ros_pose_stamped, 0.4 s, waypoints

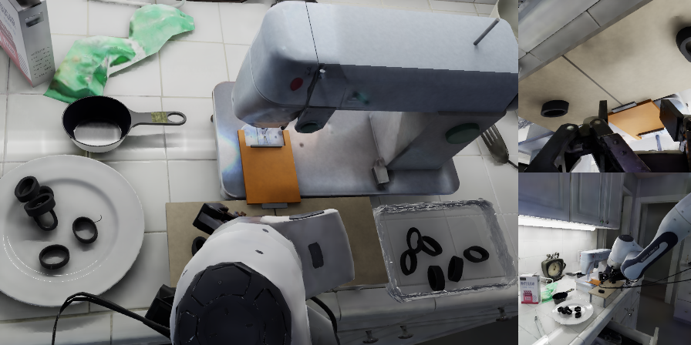R 652 21 120, 45 -33 -83, 57 82 -2, 54. Camera 457 198 709, 41 -27 -87, -12 -96 25
pose: {position: {x: 0.6523, y: 0.0207, z: 0.1200}, orientation: {x: 0.281, y: 0.915, z: -0.094, w: 0.273}}
gripper: {position: 0.0544}

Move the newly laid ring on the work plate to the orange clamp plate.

pose: {position: {x: 0.6498, y: -0.0898, z: 0.1173}, orientation: {x: 0.120, y: 0.954, z: -0.033, w: 0.273}}
